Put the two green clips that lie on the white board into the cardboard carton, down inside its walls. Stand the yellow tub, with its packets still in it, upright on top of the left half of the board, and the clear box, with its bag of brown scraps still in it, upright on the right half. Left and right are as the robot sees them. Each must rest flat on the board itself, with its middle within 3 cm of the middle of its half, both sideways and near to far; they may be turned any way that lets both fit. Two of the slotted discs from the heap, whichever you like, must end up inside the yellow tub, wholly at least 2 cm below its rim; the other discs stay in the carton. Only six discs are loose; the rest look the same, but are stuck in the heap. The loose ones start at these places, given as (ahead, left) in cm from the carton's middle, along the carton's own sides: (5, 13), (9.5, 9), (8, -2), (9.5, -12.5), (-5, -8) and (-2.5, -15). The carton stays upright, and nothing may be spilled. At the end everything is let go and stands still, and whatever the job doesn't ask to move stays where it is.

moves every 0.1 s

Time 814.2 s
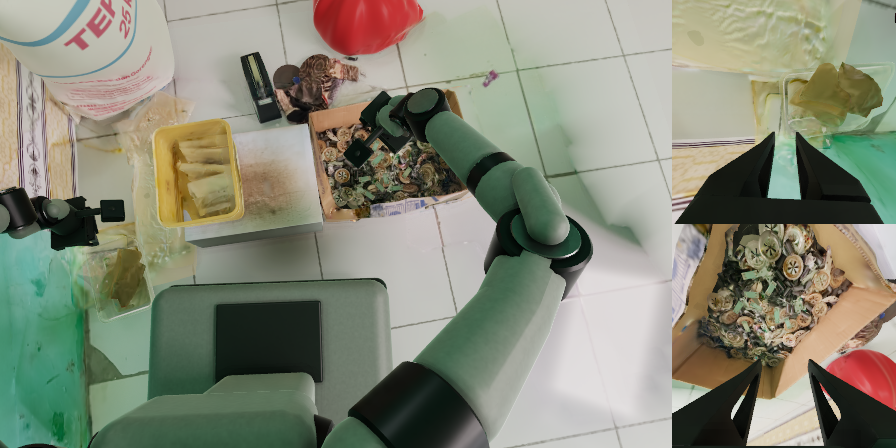C580 R527704335503599515428491569055e550603259 L369724280502598479527480406025e384599246

L495501501
L496499503
L496499503
L496499503
L496499503
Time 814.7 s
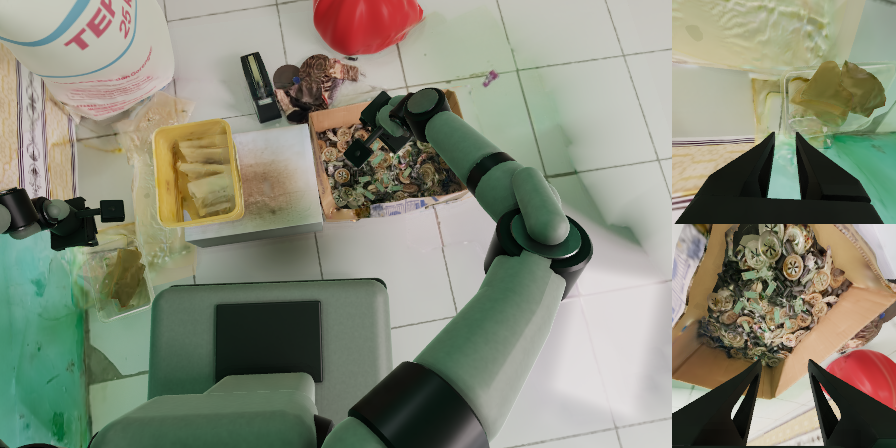C580 R527704335503599515428491569055e550603259 L368724280501598480528480406025e384600246

L497499502
L498499501
hold
L500509500e501508502
L503531498500499500500e504527507
L505549491499498500500e507542509
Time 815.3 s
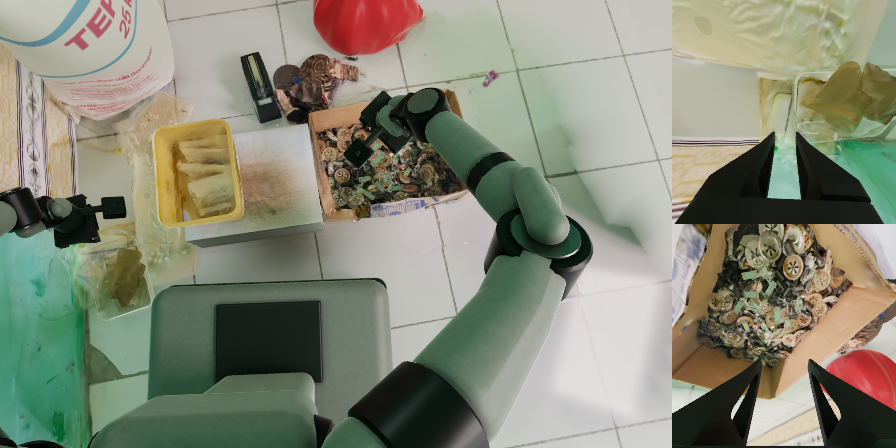C580 R527704335503599515428491569055e550603259 L367730282501598483531483407025e384604247

L509547483e507538506
L507525487e504520502
L508517480496502498500
L508512481495502498500
L503503494
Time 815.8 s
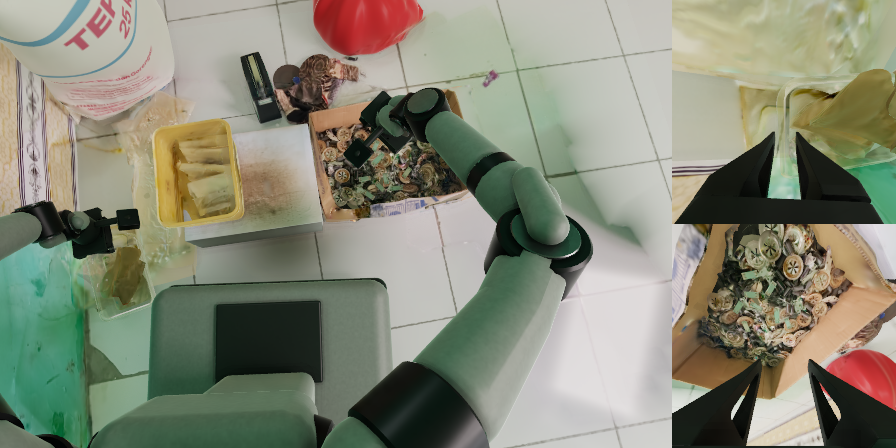C580 R527704335503599515428491569055e550603259 L369740278501598481533482407025e386613248

L502500499
hold
hold
hold
hold
hold
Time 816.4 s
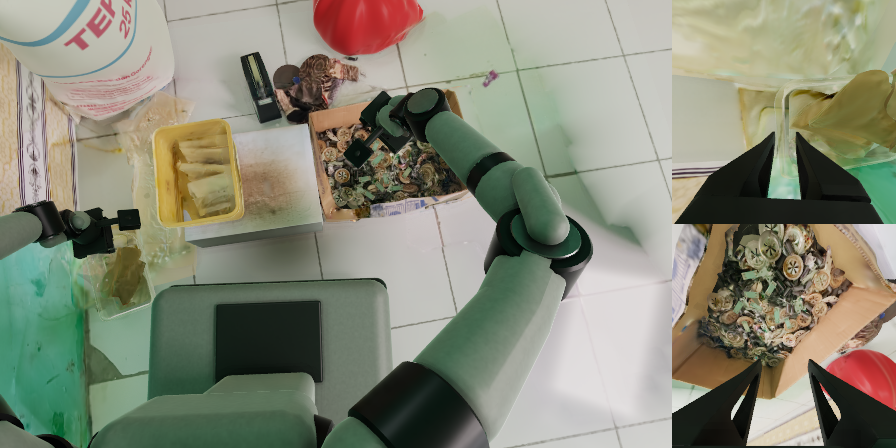C580 R527704335503599515428491569055e550603259 L369740278501598480532481407025e386613248

L500500500500500500475
L500500500500500500475
L500500500500500500489
hold
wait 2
L500494500
